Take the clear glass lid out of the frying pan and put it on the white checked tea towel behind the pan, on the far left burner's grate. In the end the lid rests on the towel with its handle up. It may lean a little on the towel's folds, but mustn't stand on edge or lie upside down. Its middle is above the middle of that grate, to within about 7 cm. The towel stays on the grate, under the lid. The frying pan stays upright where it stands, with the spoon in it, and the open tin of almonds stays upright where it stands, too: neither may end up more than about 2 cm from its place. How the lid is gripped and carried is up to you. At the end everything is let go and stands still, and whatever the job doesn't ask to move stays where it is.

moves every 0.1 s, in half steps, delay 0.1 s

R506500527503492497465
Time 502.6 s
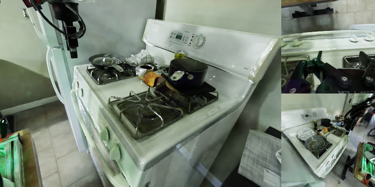C532 R440544376493600500450497586088e381458275

R514500554507484494465
R519502582511476488467
R524500599511472487477
R527500601511472487488
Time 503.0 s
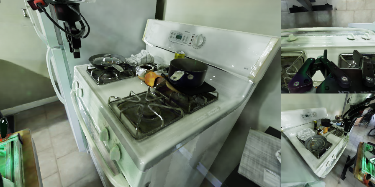C532 R441544382496600504444495583061e383458277

R529500602511472487500
R532500605511470487500
R533500607511470487500
R528498582507476490500
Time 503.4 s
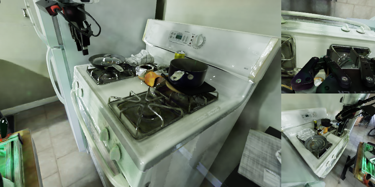C532 R443545396501599510434493575054e388456284

R526498584507476490500
R528498590509474487500
R529498602512472484500
R523498581509478487500
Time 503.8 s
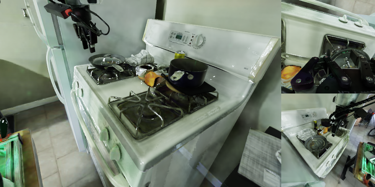C532 R446546407505599515425494566054e394456290

R524502583509476489500
R528502590509474487500
R531502601513472486500
R524502583509478489500
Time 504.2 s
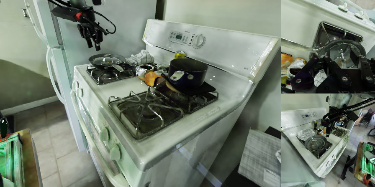C532 R449546418508597521418495557054e399456296

R523506581509478489500
R523506579509478489500
R523504579509478489500
R521504573507478490500
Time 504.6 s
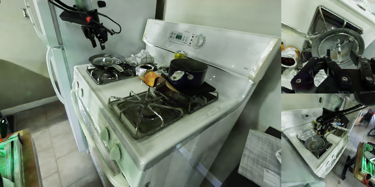C532 R452548430511596527412496548054e404457303

R517502558506484492500
R516504549506486492500
R514504542506488492500
R513504538504488493500
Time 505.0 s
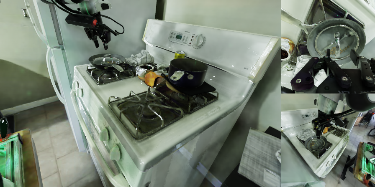C532 R453550435511595530410497543054e408458307

R512504534504488493500
R512502534504490493500
R512502534504490493500
R511502532505490494500
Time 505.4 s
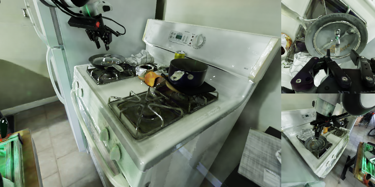C532 R454551438512594531408498539054e409459309

R511500530505492494500
R509498524505494494500
R508496521503494495500
R507494517503494495500
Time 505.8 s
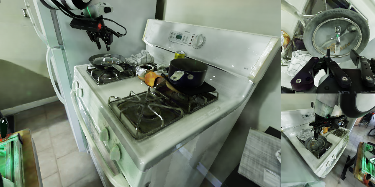C532 R454553441512594533407499537054e411460311

R506492515503496495500
R508492512
R508492512
R505494511
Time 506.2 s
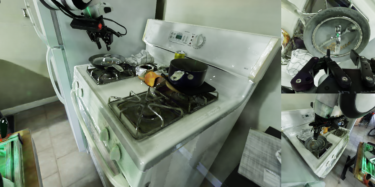C532 R455552441513593533407500536054e411460311

R504496507
R502500506
hold
hold
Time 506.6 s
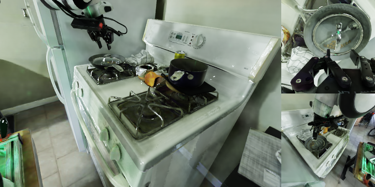C532 R455552442513593534406500535054e411460312

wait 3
R501522504
R505544511498498501500
R506560515
R507568517
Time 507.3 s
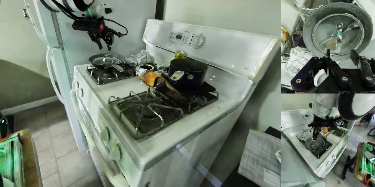C532 R456554443513593534406501534054e413461313

R506558515
R506544513
R505526509
R504512505
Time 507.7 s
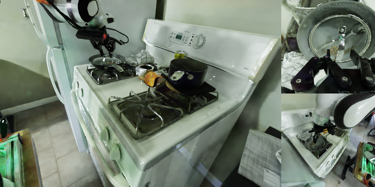C532 R456564445512594533405501532054e416463317

R503502503
hold
R504498499501504502460
R504500499501504502460
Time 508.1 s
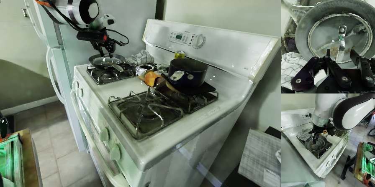C532 R456564446512593534405501532053e417464318

R503500497501506502460
R503500497501504502460
R501500498500504500469
R499500498500502500480
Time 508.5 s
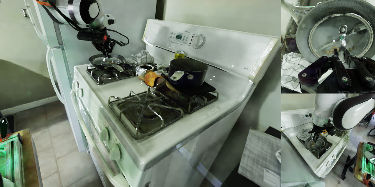C532 R457564446512593533406500534019e417464318

R498500499500502500484
R498500499500500500484
R498500499500500500484
hold
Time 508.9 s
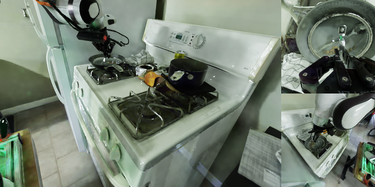C532 R457564446512593533406500534016e417464318

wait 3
R498482499
R498466499
R502432499
R504398501
R516378504
R523370506
R517402501
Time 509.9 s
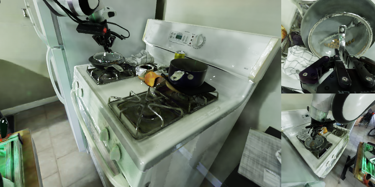C532 R458554448514593534407501536016e415463317

R512438499
R507470494
R504484493497496503490
R504486493499496502490
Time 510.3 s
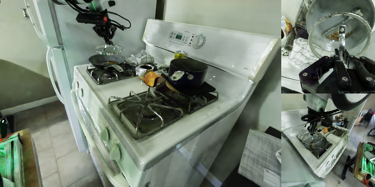C532 R459546448514593534407501536016e414462315

R505486494499496502490
R505484494
R503486495
R499490498
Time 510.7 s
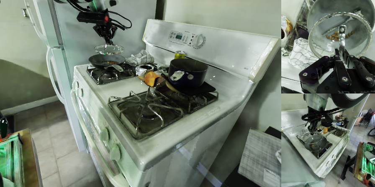C532 R460546448513593534406500535016e414462315

R495494497
R495498497
R495500497
hold
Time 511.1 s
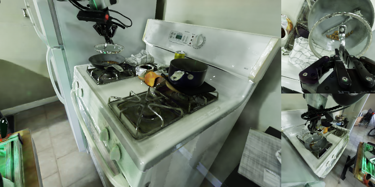C532 R460544448513593534406500534016e414462315

hold
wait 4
R527502507
R553500518
R579498529501500498490
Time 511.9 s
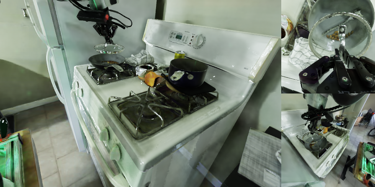C532 R461544447513593534406500535016e415462315

R596498543501498496490
R602502552502498493490
R606504557501498489490
R608506558502498485490
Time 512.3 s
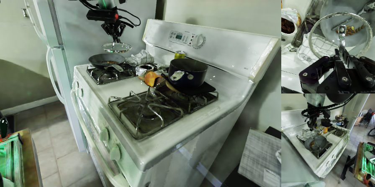C532 R472543449514593535406501535016e419464317

R609506560503498480490
R586508552502498485490
R586506554503498482490
R591506557503496480490
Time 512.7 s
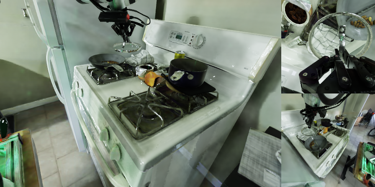C532 R485543454519591535407506536016e424468322

R603504560504496478490
R587506556505498482490
R590514559507498479490
R592522561506498477490
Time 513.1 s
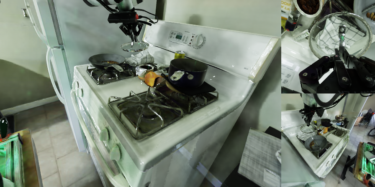C532 R496542457525590536407511536016e429472326

R593526563506496477490
R575550558505496476490
R554572551505496476490
R534576544505498480490
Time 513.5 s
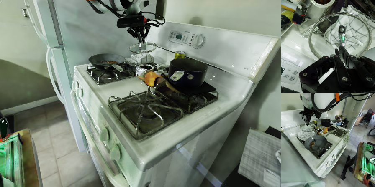C532 R507545461531587538408518536016e433477330

R517568537504498486490
R508544529504500491490
R507524523504500491490
R506512519504500491537
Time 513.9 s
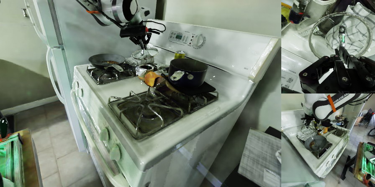C532 R510554463534585539408520535016e435481334

R503512518502500491537
R503512518502502491537
R502516514500502492528
R501518512500502494518
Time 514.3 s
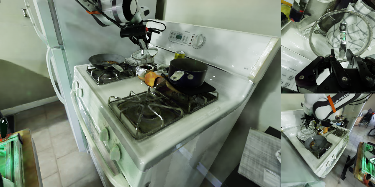C532 R510553464536584540409522535040e435481334

R501518510501500498509
R504516507
R505512503
R504504501
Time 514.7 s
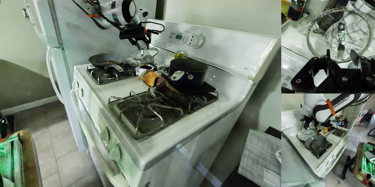C532 R510555466537584540409524535054e434481335

hold
R501494502
R500494500
hold
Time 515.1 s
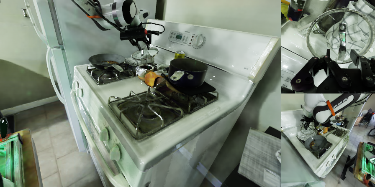C532 R511556466538583540409524535054e435482335

R494478493498500501535
R488458487498500501535
R476424476498500501533
R467396464496500501523
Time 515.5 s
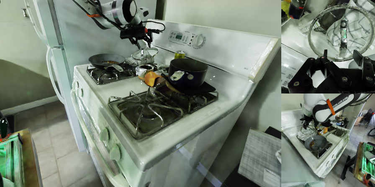C532 R511552466538582542410524536070e434481335

R460386453495500504513
R453386447495500504500
R461426453493498506500
R468468459494498508500
